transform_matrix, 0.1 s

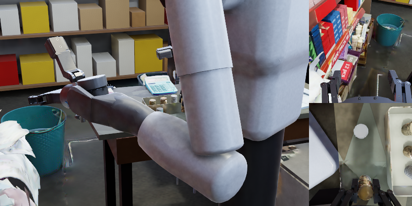R 377 -231 61, 18 26 -95, 81 -58 0, 22. L 464 215 178, 94 -16 -29, -16 -99 2, 72. Camera -447 791 569, 63 -68 -37, -73 -68 0
right matrix: 0.555 0.812 0.181 0.377 0.770 -0.584 0.257 -0.231 0.314 -0.003 -0.949 0.061; gripper: 0.022
left matrix: 0.288 -0.158 0.944 0.464 -0.024 -0.987 -0.158 0.215 0.957 0.023 -0.288 0.178; gripper: 0.072

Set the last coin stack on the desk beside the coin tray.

right matrix: 0.555 0.812 0.181 0.377 0.771 -0.584 0.254 -0.232 0.312 -0.002 -0.950 0.050; gripper: 0.008
